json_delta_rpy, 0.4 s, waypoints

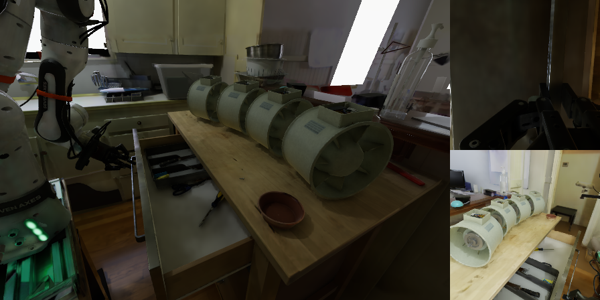R 299 201 -126, 71 -39 -59, -58 14 -80, 21. Camera 141 -597 321, 60 66 -45, 75 -66 3

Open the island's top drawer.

{"arm": {"position": {"x": -43.4, "y": 8.4, "z": 2.6}, "rotation": {"roll": -0.4, "pitch": -2.0, "yaw": -0.9}, "grip": 0.00}}
